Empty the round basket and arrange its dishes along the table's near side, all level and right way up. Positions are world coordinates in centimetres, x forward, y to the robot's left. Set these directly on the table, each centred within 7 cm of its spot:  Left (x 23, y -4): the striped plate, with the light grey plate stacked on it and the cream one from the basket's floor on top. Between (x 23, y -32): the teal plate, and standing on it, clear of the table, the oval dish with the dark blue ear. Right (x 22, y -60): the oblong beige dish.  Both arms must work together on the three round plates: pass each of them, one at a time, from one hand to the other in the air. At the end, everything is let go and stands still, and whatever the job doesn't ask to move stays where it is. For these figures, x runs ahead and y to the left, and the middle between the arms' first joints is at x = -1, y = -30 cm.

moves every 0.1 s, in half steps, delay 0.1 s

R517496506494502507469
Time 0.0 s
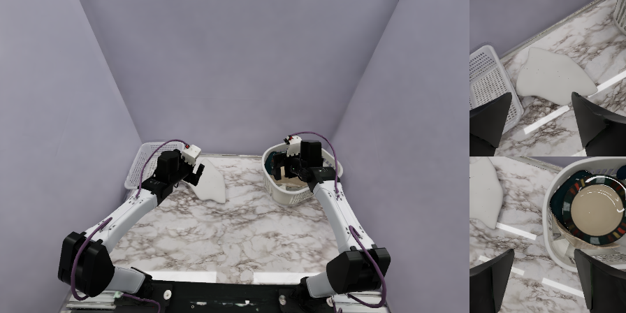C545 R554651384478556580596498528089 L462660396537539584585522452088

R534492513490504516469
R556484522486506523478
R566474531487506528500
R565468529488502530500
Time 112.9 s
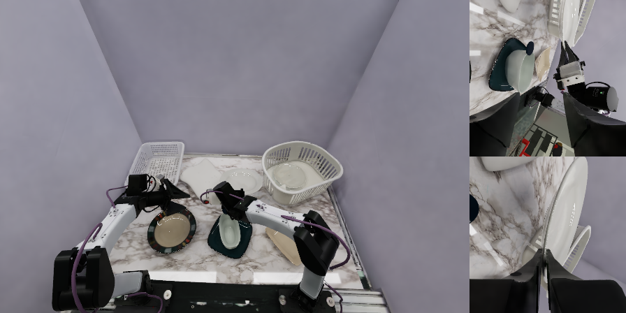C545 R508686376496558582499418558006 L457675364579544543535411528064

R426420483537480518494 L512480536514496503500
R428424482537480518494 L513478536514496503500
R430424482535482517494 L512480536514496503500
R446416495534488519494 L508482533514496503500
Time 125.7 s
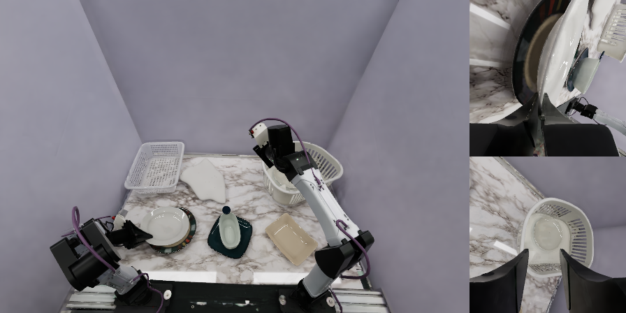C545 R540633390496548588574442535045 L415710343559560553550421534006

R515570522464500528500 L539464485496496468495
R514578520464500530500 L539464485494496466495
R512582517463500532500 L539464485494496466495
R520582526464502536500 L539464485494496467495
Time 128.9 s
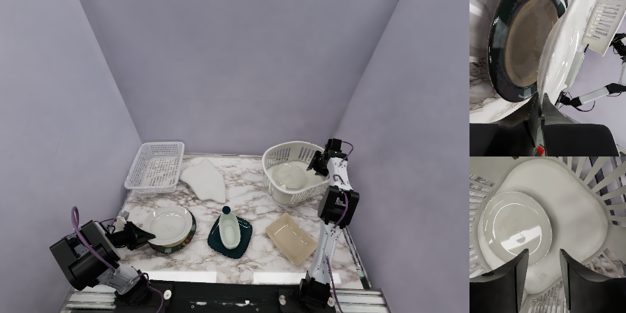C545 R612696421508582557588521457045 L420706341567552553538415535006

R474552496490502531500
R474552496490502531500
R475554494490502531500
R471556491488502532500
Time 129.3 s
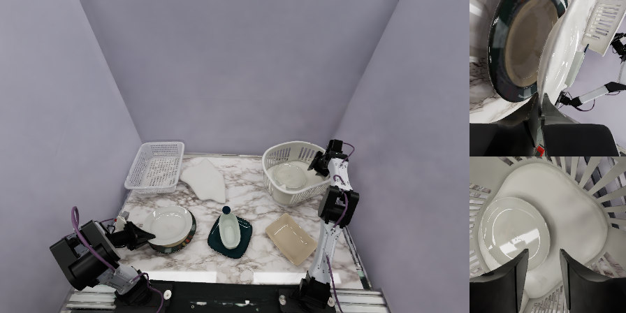C545 R614698422509582557585523454045 L420706341567552553538415535006

R470554488488500530500
R468548490490498531500
R462546486489496528500
R460542486491496529500
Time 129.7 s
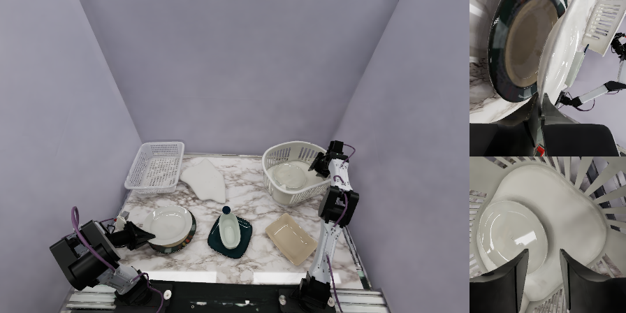C545 R615700423509582556584525451045 L420706341567552553538415535006

R460542486489496526500
R460542488489496526500
R460542486489496526500
R462540486490494524500
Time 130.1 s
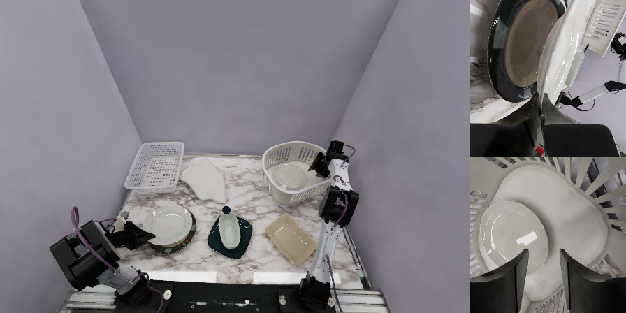C545 R615700423507582556583526451045 L420706341567552553538415535006

R467532485491494520500
R474520487494494515500
R482510491496496509500
R491506494499498506500
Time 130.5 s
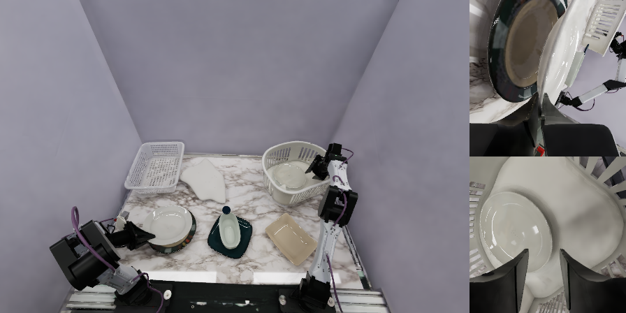C545 R611704422499584554581532451045 L420706341567552553538415535006

R495504495
R499502498
R504496501
R505490503
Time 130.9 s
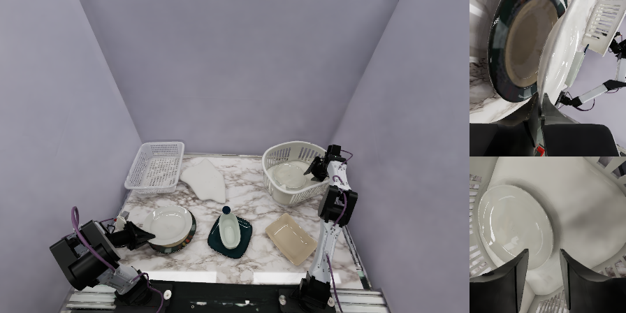C545 R610706420496585552581533451045 L420706341567552553538415535006

R505490503
R505490503
R505490503
R505490503
R505490503
R503490503
R503492503
R501492502
R501492502
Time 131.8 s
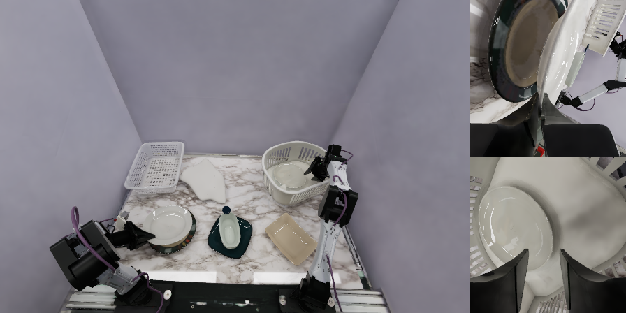C545 R610706421497585553581533451045 L419706341567552553538415535006

R502492500
R502494500
R500508500500500498480 L500510498498498500495
R498524500502500500480 L503520497
R496534499502500500486 L505530495
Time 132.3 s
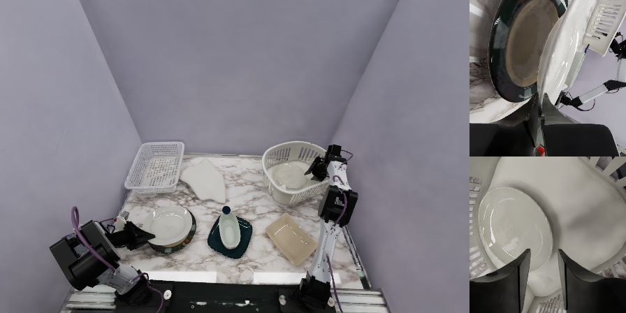C545 R610707421497585552581533451033 L419706341566552553539415535006

R496532501 L508538492
R496514509506500500500 L513542489493498496495
R494502515509500498500 L513542489493498496495
R492498515509500498500 L511540490493498496495
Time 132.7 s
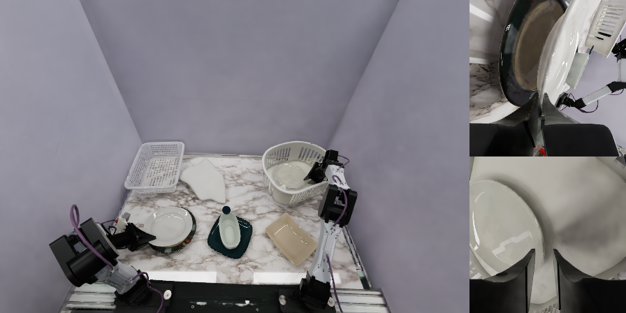C545 R610714419496586551580533450026 L419710341566553554539415535006

R491498510506500500500 L511538490495498497495
R492496508 L511532490495498497495
R489494510 L511522490
R485498509 L511514490
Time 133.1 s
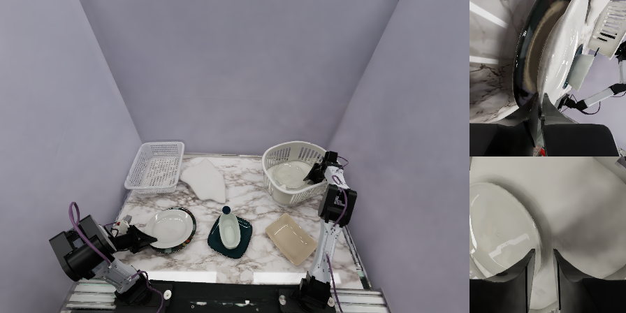C545 R610716420497585552580533451026 L419715341566554553539416536006

R484500506 L511508490
R482502506 L513508489495498495495
R479502509 L513508489495498495495
R480502507 L513508489495498495495
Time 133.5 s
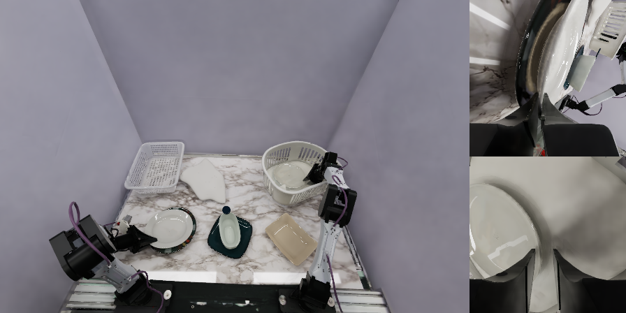C545 R610717420497585553580534450026 L419715341565554553540416536006

R480502507 L513506491495498495495
R480500505 L508504494
R481498503 L503502497
R481498503
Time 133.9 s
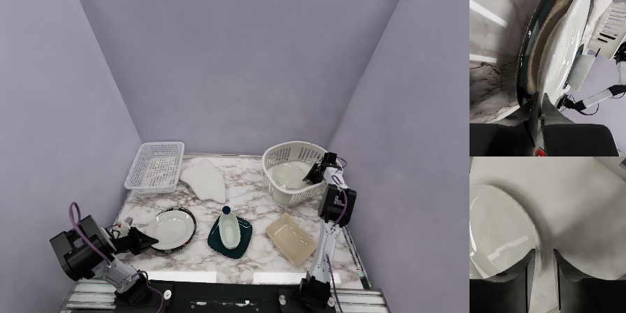C545 R610718421497584554580534451026 L421716339566554553537416539006

R481498503
R483498502
R489496501
R496496501
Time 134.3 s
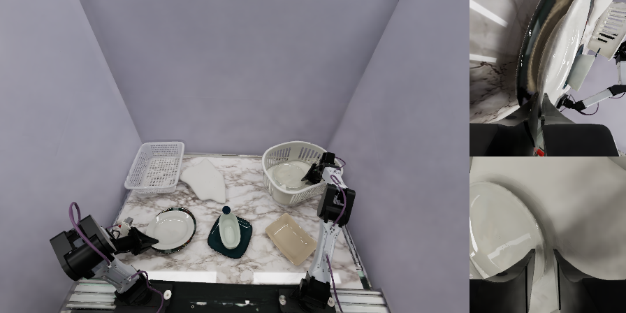C545 R608718421497585553580534451026 L421716339566553553537416539006

R500496500
R502496500
R502496500
R502496500
R502496500
R502496500
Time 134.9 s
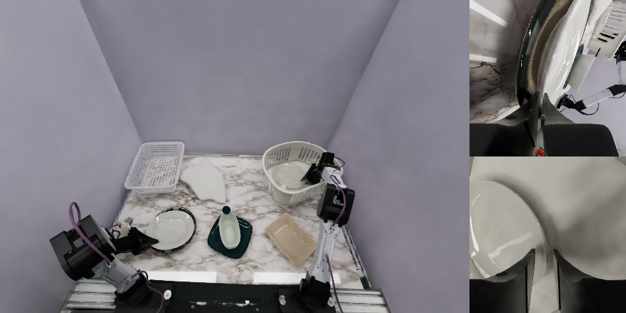C545 R607718421497585553580534451026 L421716339566553553537416539006

R502496500
R502496500
hold
R502496500500500500474 L502500500494500507523
R502496500500500500474 L502500500488500514523
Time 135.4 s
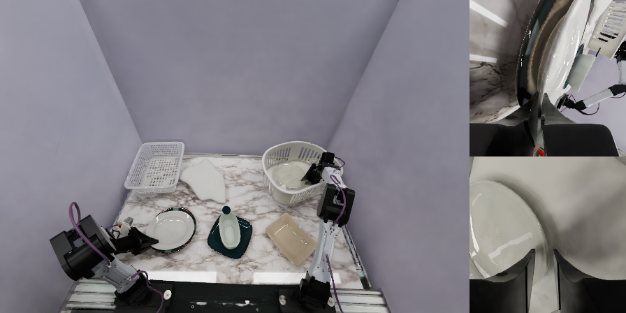C545 R607718421497585553580534451021 L421716339566553553537416538006

R502498500500500500484 L500500502482500522521
R504502499500500498487 L494502500476498531500
R499480496500500498487 L488510499470496536500
R496458493500500498487 L484514496466494537500
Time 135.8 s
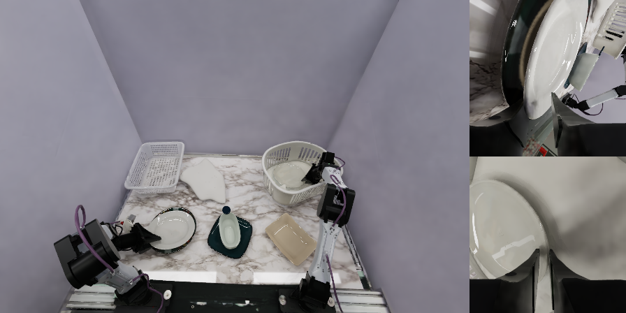C545 R607717421496584554580535451013 L423714340564559549544419540029

R493436488 L482514498465492539500
R491420487 L477512500465490541500
R489410487502500499489 L472508503469490540500
R486406488504498499490 L467504508474488539500
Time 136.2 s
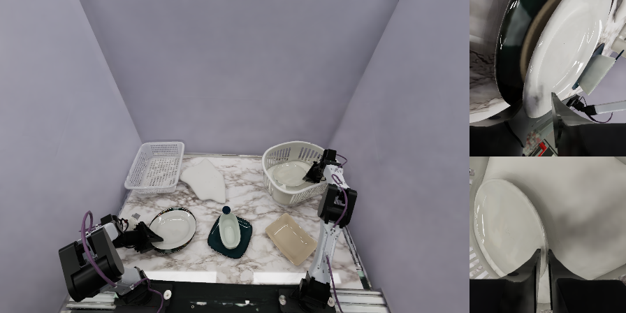C545 R606710420496584554580535451009 L425716338557572539554431549029

R483402487508496500492 L460502504481488532500
R479396486515494500493 L456498501489488528500
R478402490516492500494 L454496501494490523500
R475398492525490500495 L452496500497490522500
